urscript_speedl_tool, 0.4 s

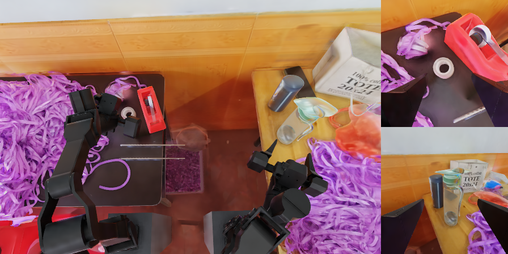R 260 624 175, 42 17 89, 90 1 -43, 86. L -237 742 331, 22 80 56, 94 -2 -35, 69. Camera 815, -1 93 36, 100 1 0

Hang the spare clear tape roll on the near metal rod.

speedl(in_tool([0.000, 0.000, 0.000, 0.00, 0.00, 0.00]), a=5) # right
rq_move(0) # right
speedl(in_tool([-0.013, -0.010, 0.009, 0.02, 0.03, -0.03]), a=5) # left
rq_move(48) # left
